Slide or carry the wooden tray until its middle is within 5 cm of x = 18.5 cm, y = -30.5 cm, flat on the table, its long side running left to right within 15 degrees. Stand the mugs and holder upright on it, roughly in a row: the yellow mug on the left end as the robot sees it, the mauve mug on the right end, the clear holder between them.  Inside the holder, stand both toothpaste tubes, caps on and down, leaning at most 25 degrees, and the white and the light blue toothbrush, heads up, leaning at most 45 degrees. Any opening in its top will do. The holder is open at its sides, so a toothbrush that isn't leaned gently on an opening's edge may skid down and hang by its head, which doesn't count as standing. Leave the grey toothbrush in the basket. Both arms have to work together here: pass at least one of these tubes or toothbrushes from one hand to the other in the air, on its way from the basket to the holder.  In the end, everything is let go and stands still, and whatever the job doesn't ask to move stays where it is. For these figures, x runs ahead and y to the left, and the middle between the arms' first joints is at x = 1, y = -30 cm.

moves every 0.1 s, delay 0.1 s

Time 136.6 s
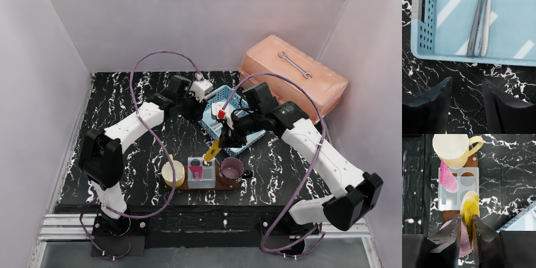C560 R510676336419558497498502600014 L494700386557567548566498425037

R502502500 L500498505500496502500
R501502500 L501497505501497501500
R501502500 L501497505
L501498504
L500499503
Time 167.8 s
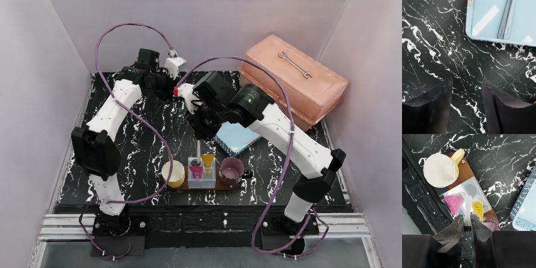C560 R492665338444579524549508587010 L472686397554571545569494428036

L488506511502497505500
L489504512503498504500
L490504513503498504500
L490503514504498504500
L491502513504498503500
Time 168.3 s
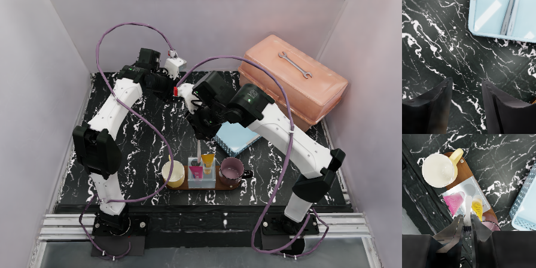C560 R492665339445580524549508587010 L470687397551573545570495428036

L493501510503498502500
L497499508503499501500
L501498506
L502498504
L502498502
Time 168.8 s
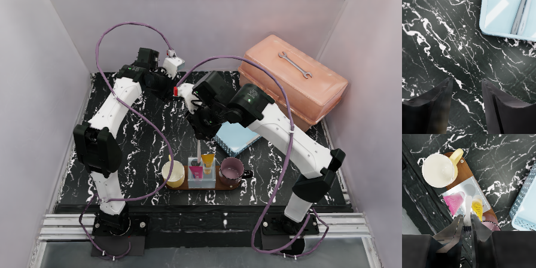C560 R492665339444580524549508587010 L468688400548574547571499430036

L502498500
L502499499
L502499499
L501499498
L501499498
L501499498
L501499498
hold
R498502501
R495504502
R493505502
R491507503
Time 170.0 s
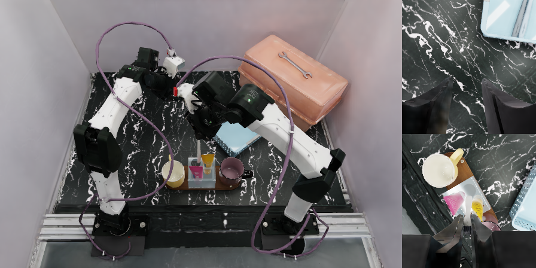C560 R492665338444580524549508587010 L468688400548573548571499430036

R492507504
R493507505
R494511505
R495514505
R495517505
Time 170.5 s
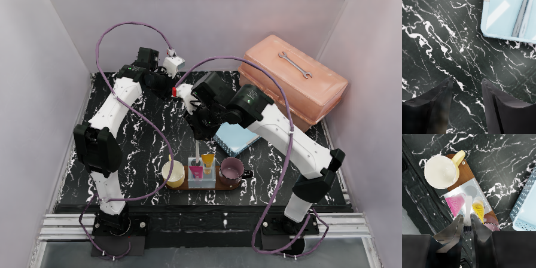C560 R491664338443579524548508587010 L468688400548573548571499430036

R497519503
R498516503
R498514502
R499512502500501502490
R498510502
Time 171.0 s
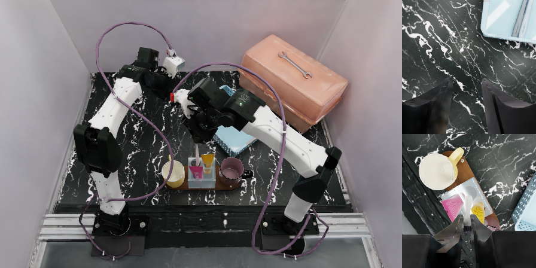C560 R490671339446581522549508587010 L468688400548573548571499430036

R498511503500502501490
R497513504
R495517505498502498490
R493523506497502496490
R491525507496502495490
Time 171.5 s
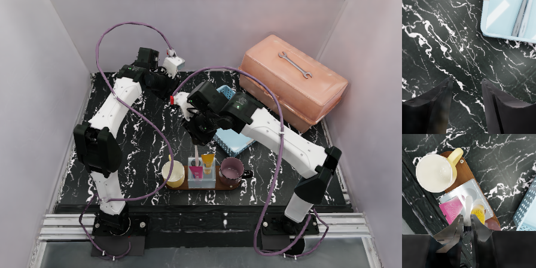C560 R490675339446581522549509587010 L468688400548573548571499430036

R489530508495502493490
R489528507496501494490
R491522506497501495490
R495514504499501497490
R496511504
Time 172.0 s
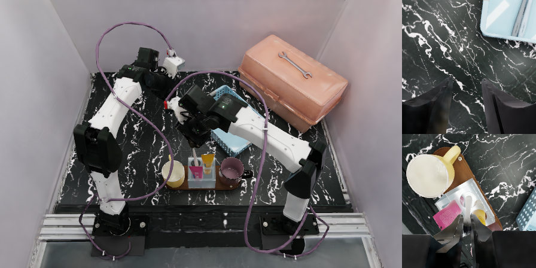C560 R487683341452586518550509586010 L468688400548573548571499430036

R496512504499501498490
R496513504
R496515503
R497515503
R497516503
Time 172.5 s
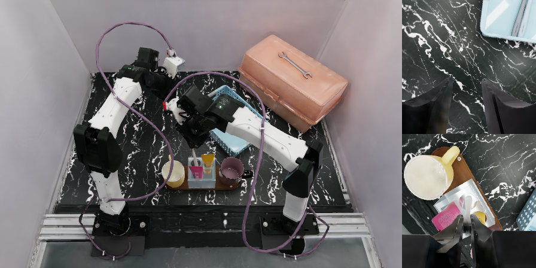C560 R486685341453586518550509586010 L468688400548573548571499430036

R498518502
R500518501
R500515501
R500512501
R500511501
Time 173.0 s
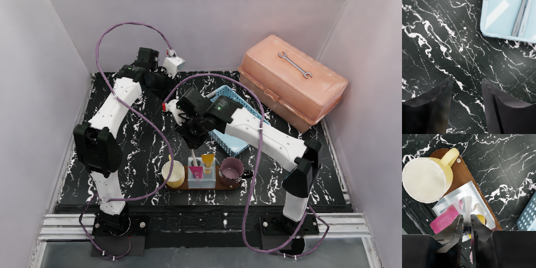C560 R486687342453586518550509586010 L468688400549573548571499430036

R501511501
R501511500
R501510500499501498520
R500506501499501499520
R500503501500501500519
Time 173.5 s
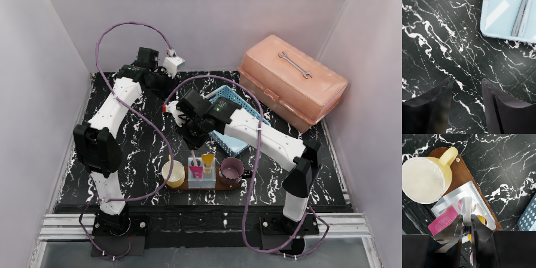C560 R486688341454587518550509586019 L468687400549573548571499430036

R500503501
R500503500
hold
hold
hold
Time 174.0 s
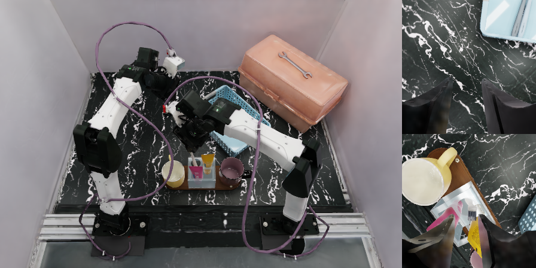C560 R486689342454587518551509586029 L468687400549573548571499430036

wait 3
R503494499
R506489498
R508484497 L511505500499501499500
R511479495 L522509500499502499500
R514471495 L534514500498504499500
R518465494 L545519501498505498500
R520463493 L545523504498504498500
R527465495504501505506 L545528508497503499500
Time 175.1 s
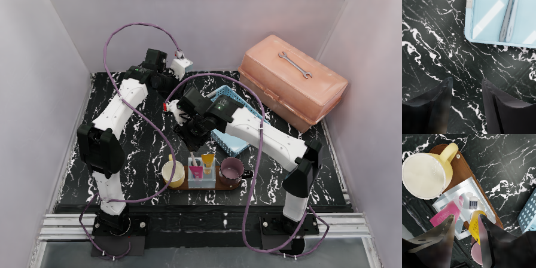C560 R487685341455587518551509585029 L477688398552573545567498426036

R533468495507501509506 L544528509497502499500
R537471498510502511505 L544526510498501499500
R536474503512502514500 L545526509498501499500
R529476508514501516500 L545526509499501499500
R525482510514501516500 L544526510499501499500
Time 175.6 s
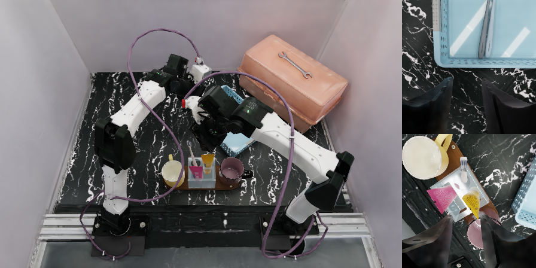C560 R499677338448582526554508584035 L493695397557573538561493421036

R523483510515500516500 L544528510499501500500
R522481509515500517500 L545528509498501500500
R521480508515499517500 L544528509498501500500
R520479508515499517500 L543531507498501500500
R518479508515499516500 L542534505497501501500
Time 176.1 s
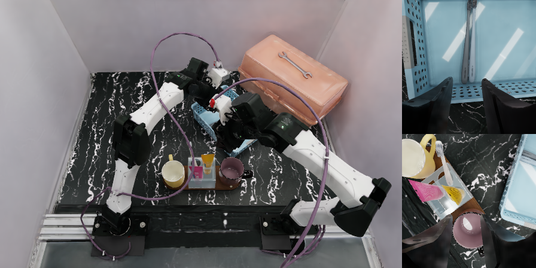C560 R511674340438568540558505582035 L511700398561572533556491418036

R515481507514498515500 L539535504497501501500
R508484506511497511500 L527530505
R503487505509497508500 L517534502497499502500
R500489503507496506500 L509535503497498502500
R501493503505497505500 L508535504498498502500
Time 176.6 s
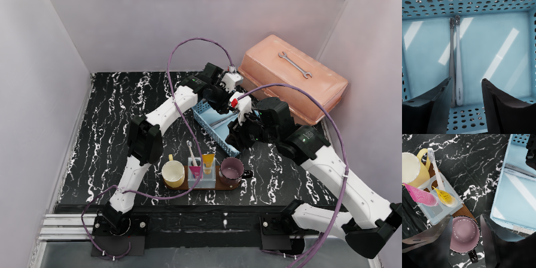C560 R517670342431555548559503581035 L522706398563572530552489416036

R504492502505498504500 L509540504498498502500
R503491502505498504500 L509544502497499503500
R502492501505497504500 L508544500497499503500
R501494501504497503500 L506542500497498503500
R500495501504497502500 L504539500497498503500
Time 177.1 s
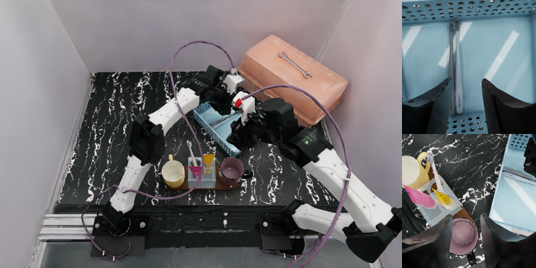C560 R519670342430552549559503581035 L524710399564571530552489415036

R499494501504497502500 L503537501497498503500
R499494501504497502500 L503535502498498503500
R500495501503498502500 L502537501498498503500
R500496500 L501537500497498504500
L501534500497498504500
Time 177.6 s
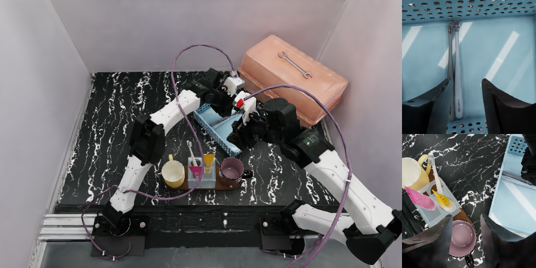C560 R519669343428549549557502582035 L525713399564570530552489415036

L501529501497498503500
L501528501498498503500
L501528501498498503500
L501528500497498503500
L500527499497498504500
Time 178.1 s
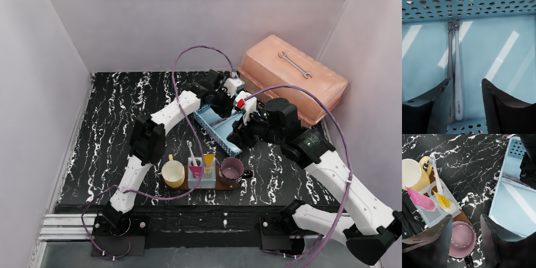C560 R518668343427548549557502582035 L525715399564570531552489416036

L500521498497499503500
L499510499
hold
L500494502
L500494502
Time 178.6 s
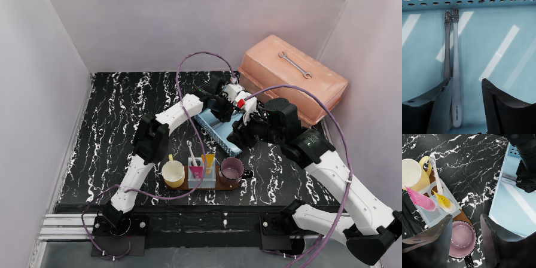C560 R518668343427548549557502582035 L525723398561574529554488416036

L500494501
L500494501
L500494501
L500495501
L500495501
L500495501
L500495501
L500495501
L500495501
L500495501
L500495501
L500495500
L500495500
L498503502501499500481
L495512503501499500481
L495517503501499500486
L494523501
L495520502
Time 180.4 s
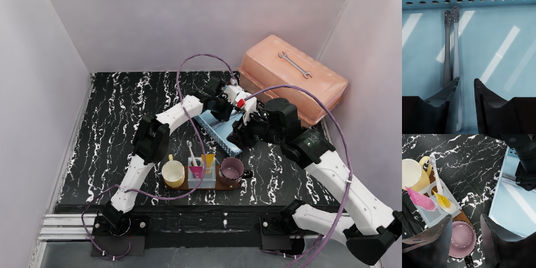C560 R518668343427548549557502582035 L525725398561574529554488416017

L496517504
L497515504
L497515503
L496518501
L496520499
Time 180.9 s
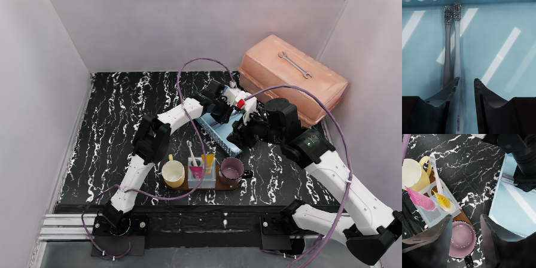C560 R518668343427548549557502582035 L525729399562572530554489416017

L496520499
L496519498
L497520499
L496522498
L496519498
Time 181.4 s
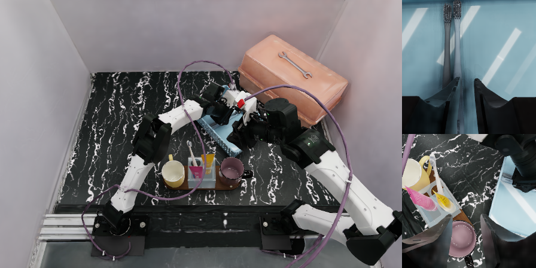C560 R518668342427548549557502582035 L525731399562572530554489416017

L496519498
L495518498
L495517498
L495518497498499502500
L495518497498499502500
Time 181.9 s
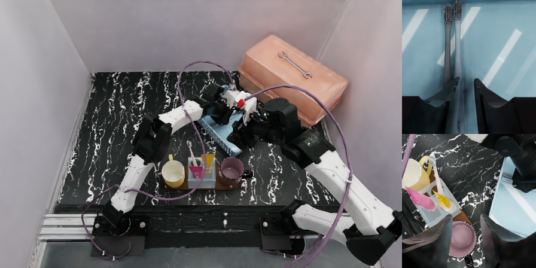C560 R518668342427548549557502582035 L526731399563571531554489416017

L495517497498499502483
L494517495496500503483
L494517493496500504491
L494516493495500504500
L494515493495500504500
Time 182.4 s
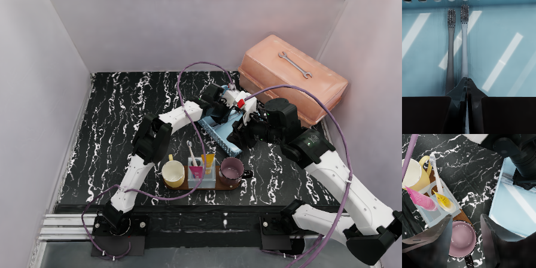C560 R518668342427548549557502582035 L526732400564570533554490416000

L494515493496500504500
L494515493496500504500
L495515493496500504500
L495514493496500504500
L495514493496500504500
L495514493496500503500
L495513494496500503500
L495513495496500503500
L496513494496500503500
L497508496497500503500
L498503497497500503500
L499498498497500503524
L500494498496501503524
L500492499498502502521
L502487502500503500500
L504480504503504498500
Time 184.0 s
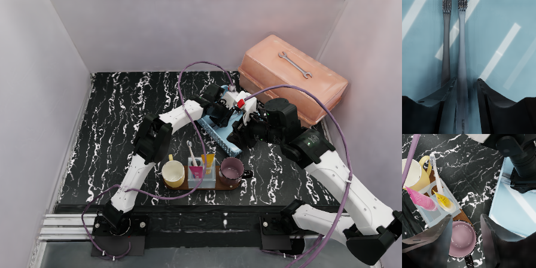C560 R518668342427548549557502582035 L524733398560575528554487417024

L503477504503506497500
L505477506504505496500
L506477508504504496500
L507477509505503495500
L508477510505503495500
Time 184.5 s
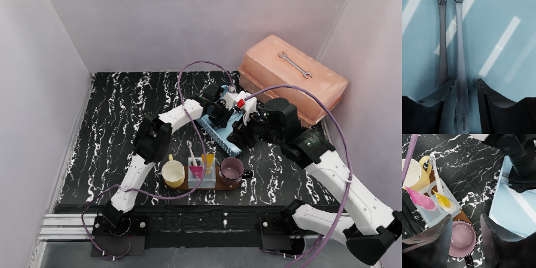C560 R518668342427548549557502582035 L522734396559577525552487416024

L510477511506503494500
L510477511506502494500
L510477512506502493500
L510478512506502493500
L509481511506501494500
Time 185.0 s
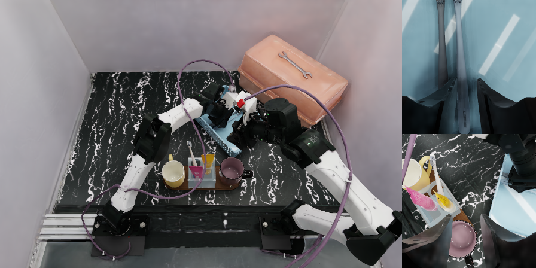C560 R518668342427548549557502582035 L523732396559577524551487415024

L508486509505501496500
L506490505504500497500
L505492504503500498500
L503496501
L501498500
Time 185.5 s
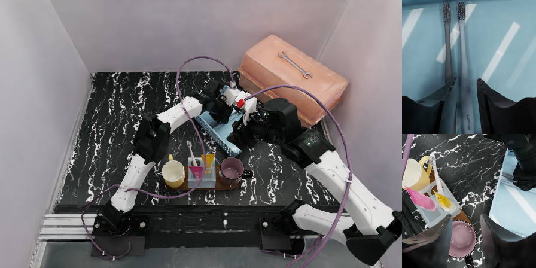C560 R518668342427548549557502582035 L524729399563573526550488414024

L501498499
hold
L499499498
hold
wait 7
L500497500
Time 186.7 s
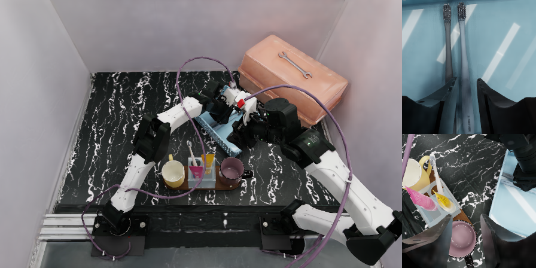C560 R518668342427548549557502582035 L524729399563573526550488414024

L500496501
L500496501
L500496501
L500497501
hold
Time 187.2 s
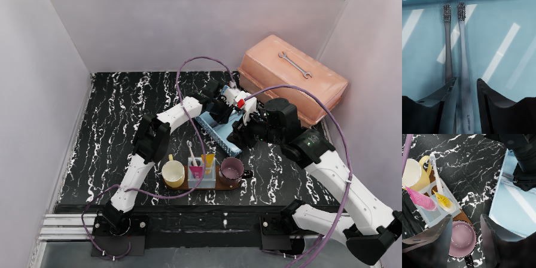C560 R518668342427548549557502582035 L524728399563573527550488414024

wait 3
L501503499
L501506498
L502509497
L502511497
L502511498
L503511498
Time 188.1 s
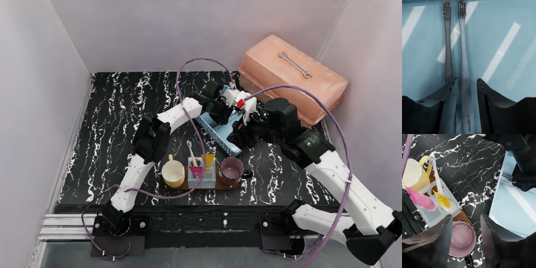C560 R518668342427548549557502582035 L524730399563573527550488414024

L503512498
L503513498
L503513498
L503514499
L503514498
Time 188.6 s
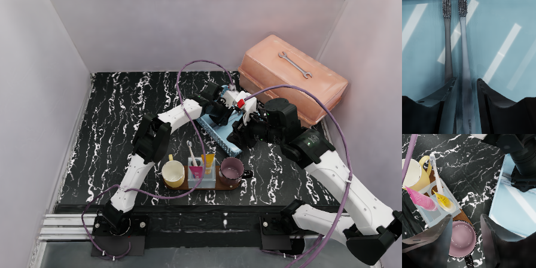C560 R518668342427548549557502582035 L524732399563573527550489414024

L503512497
L502511497
L502511497
L502512497
L502511496
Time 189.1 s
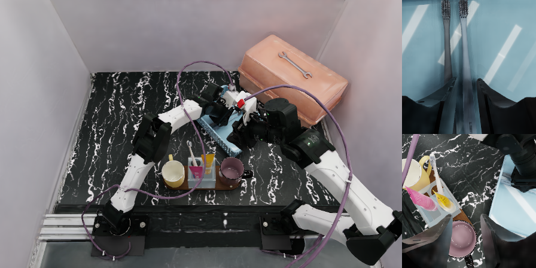C560 R518668342427548549557502582035 L524733399563572528550489414024

L502511496498500501476
L501511496498500501476
L501509498498500501486
L499509499498500501491
L499508500498500501491
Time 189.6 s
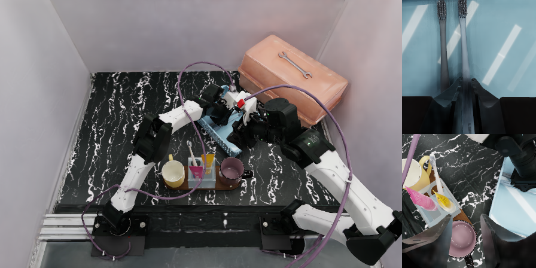C560 R518668342427548549557502582035 L525733398563572528550489414010

L499508500499500501491
L499508500
L499508500
L499508500
L499508499
L498508499
L498508499
L498507498
L498508498
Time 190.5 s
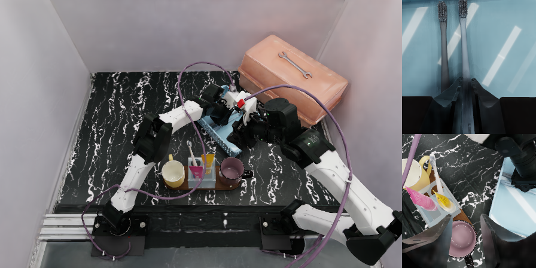C560 R518668342427548549557502582035 L525733399564572528550489414010

L498502498
L499497498
L499491498
L499485497
L498481497498498501491
L498477497499496501491
L499477498500489500491
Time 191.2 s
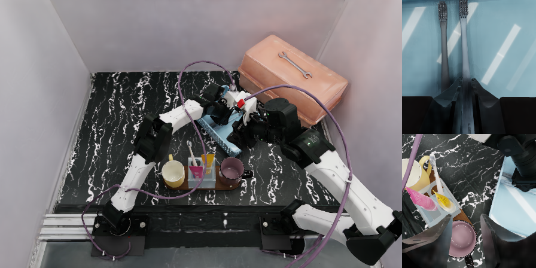C560 R518668342427548549557502582035 L525733399563573527551488415010

L499476500500482500491
L498474501501476500491
L497472502502472500491
L495471503503470499491
L495469503503469499491
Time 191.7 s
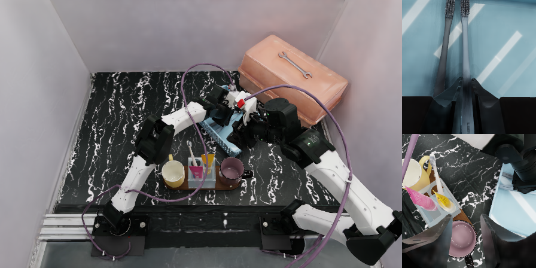C560 R518668342427548549557502582035 L526733397555575537567488426010

L493468505504468498491
L493467506504467498491
L493464506504469498491
L493461506504471498491
L494447506504478498491
